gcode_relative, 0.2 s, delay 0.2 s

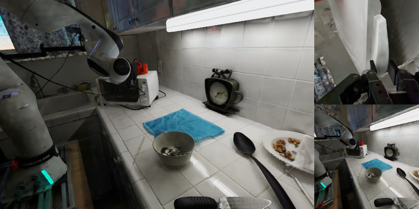R 414 238 190, 13 93 -35, -32 -30 -90, 25. Camera 168 -686 395, 46 80 -38, 85 -53 -8

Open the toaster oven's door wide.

G91 G1 X-0.3 Y-0.6 Z-0.5 A0.0 B-0.3 C0.0 S0.4
